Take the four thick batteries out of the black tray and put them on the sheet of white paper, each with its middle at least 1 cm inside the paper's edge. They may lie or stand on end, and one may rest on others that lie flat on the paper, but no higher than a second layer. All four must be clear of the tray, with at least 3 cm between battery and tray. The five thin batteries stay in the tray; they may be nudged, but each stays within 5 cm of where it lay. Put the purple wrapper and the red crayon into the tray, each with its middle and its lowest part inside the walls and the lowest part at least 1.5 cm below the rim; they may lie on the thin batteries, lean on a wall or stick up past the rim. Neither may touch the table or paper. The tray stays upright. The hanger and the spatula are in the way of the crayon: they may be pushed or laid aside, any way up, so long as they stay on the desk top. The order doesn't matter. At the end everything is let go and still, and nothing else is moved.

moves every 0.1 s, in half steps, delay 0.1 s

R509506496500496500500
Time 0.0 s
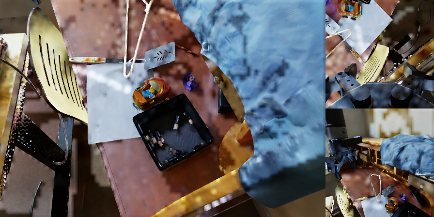C564 R429592342502600501441502420085

R518514491500490500500
R542532477499478498500
R558546468501470498500
R576562458501462498500
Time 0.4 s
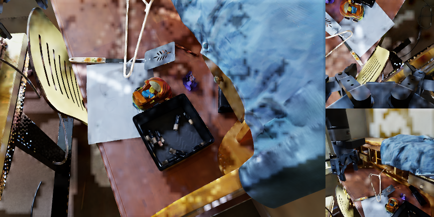C564 R434595340503600500448502415085

R582568456502458499500
R587572453500456500500
R585572455502456499500
R587570455501456498500
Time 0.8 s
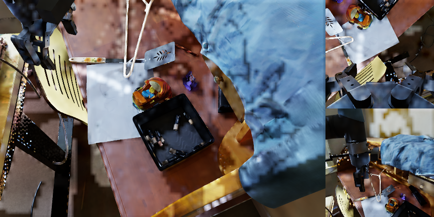C564 R449607332504600502473503404085

R585568453501456496500
R587568453499456496500
R587568453499456496500
R587568453499456498500
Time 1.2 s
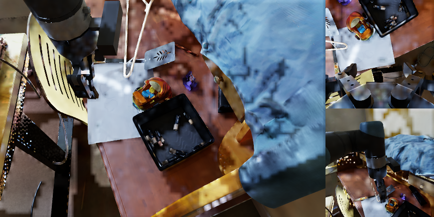C564 R465619323506600503501503400085

R587568453499456498500
R587568453499456496500
R587570453499456496500
R582564456499460496500
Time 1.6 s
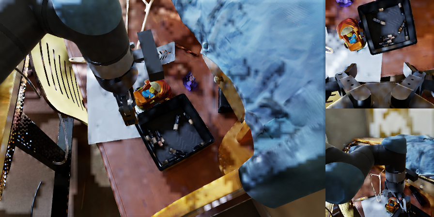C564 R482631315508600504529502404085

R574560458499462498500
R552544470499472498500
R534532479499482498500
R514516492500494500500
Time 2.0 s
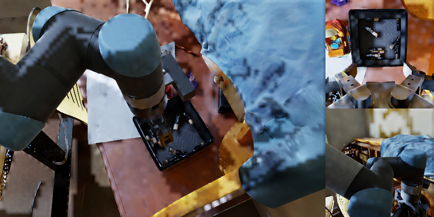C564 R494639308509599505549500413085

R505510497
R498504499
R498504501
R498504501
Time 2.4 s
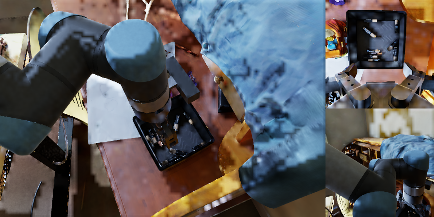C564 R496641307509599505551500414085

R498504501
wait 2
R494514502499500504495
R488524503496500507495
R482552509490502519495
R477572516486504526500
R487578522485502529500
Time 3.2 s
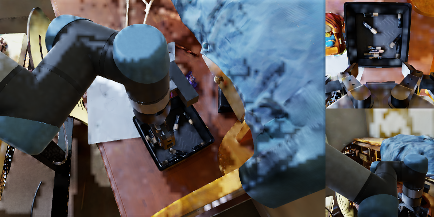C564 R493647308501600501550501413080

R500566525484500525500
R506548515489498515500
R502540506496498507500
R500522500
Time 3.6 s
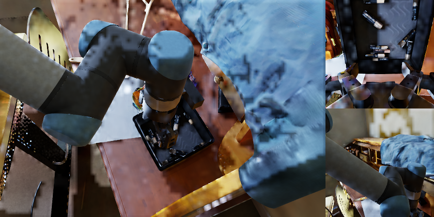C564 R493658311488599493550500413080

R501510502
hold
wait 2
R499516502499502498493
R497530505499504498493
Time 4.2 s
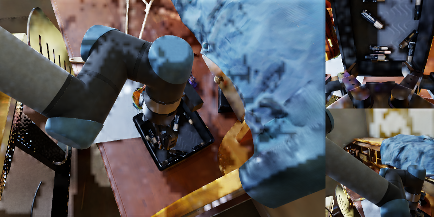C564 R493661311487599493550501413080

R495554503500504500494
R492564502500504500500
R492556500
R494536500
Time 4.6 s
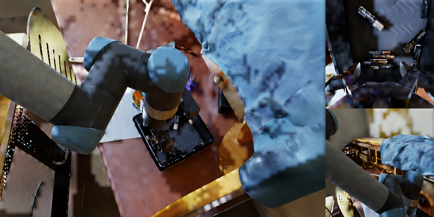C564 R492668311488599493548500412073

R498516499
R498508499
R498502499501500502460
R498502499500500500460
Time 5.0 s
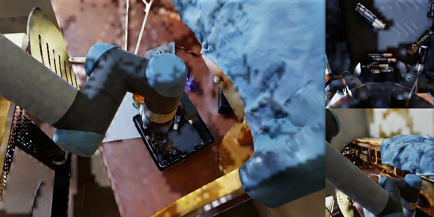C564 R491673311488599493548500412072

R499500498500500500460
R499500498500500500460
R500498500500500500460
R500498500500500500460
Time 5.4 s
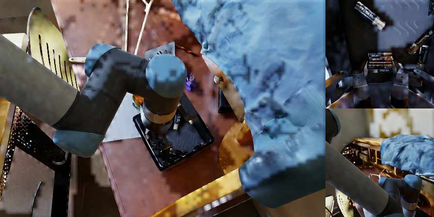C564 R491673311488599494548500412045

R502498499500500500460
hold
hold
hold
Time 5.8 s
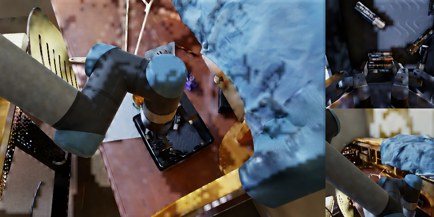C564 R491673311488599494548500412045

hold
R502486501
R502472501
R503446505
R505430511499496498490
R481424532499482498490
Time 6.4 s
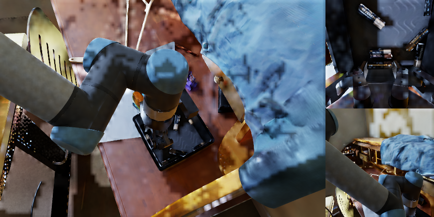C564 R491667311487599494548501412045

R459430550501468498490
R430452564501456496490
R418470565499450496490
R407496563497446497490
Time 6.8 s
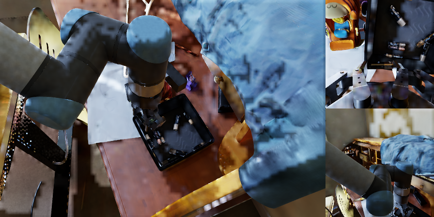C564 R483657320490599492564500424045

R408508559498446499490
R410530552500446500490
R414540549498446501490
R429552537499454502490
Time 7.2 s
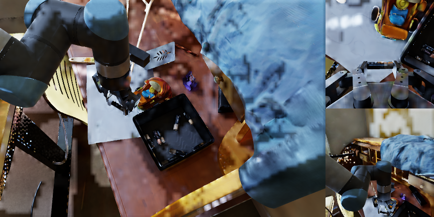C564 R468659329494599489584499446045

R443554529499464502490
R469550514501480502490
R484546510500490500490
R497534503
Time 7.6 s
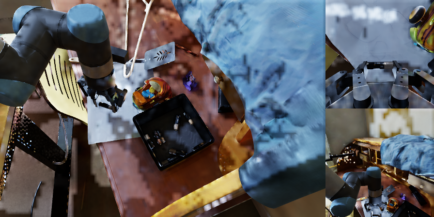C564 R457669334496599487595500468045

R497528503
R497514503
R497508503
R497502503
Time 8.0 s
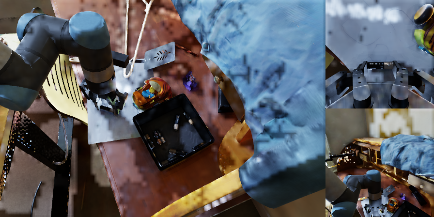C564 R457673334496599487595500469045

R497502503
R497502503
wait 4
R500500500500500500515
R500500500500500500515
R500498500500500500515
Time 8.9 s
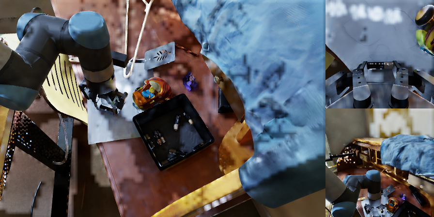C564 R457674335496599487595500469048

R500498500500500500510
R500484500
R502470499
R510448491500490500500
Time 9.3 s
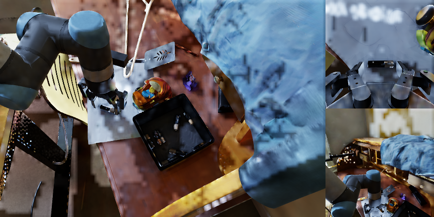C564 R457672335495599487595500469060

R520436482502478499500
R539426467505456497513
R553428457507442496513
R567436456507430496512
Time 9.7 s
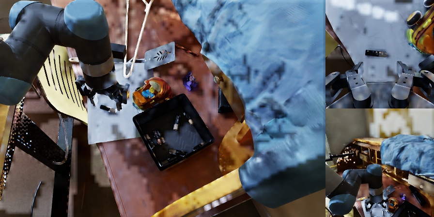C564 R460662331498599489599501487067

R572446461505428497500
R578458467503426495500
R581466471503426495500
R587480477501424496500
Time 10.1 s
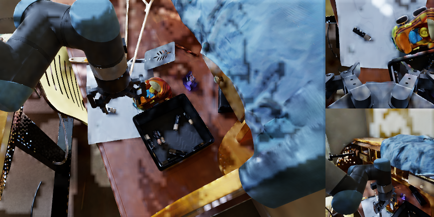C564 R473653325504600492595499533073

R591488483501426496500
R593500491501426496500
R594506494500428494500
R593514499498428494500
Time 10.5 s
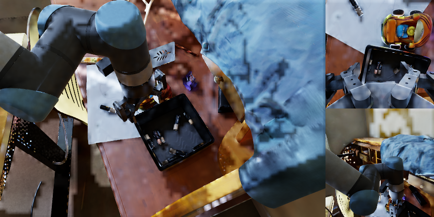C564 R490652323510599496569496572073

R591520501496430493500
R575524501497444495500
R558526501497460497500
R531526500499480498500
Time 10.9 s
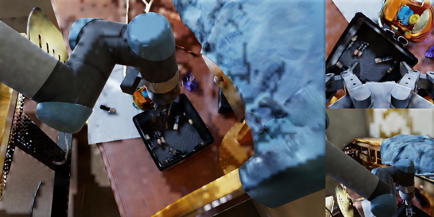C564 R504656323514599499535496594073

R519528501499492498500
R506518500
R504508499
hold
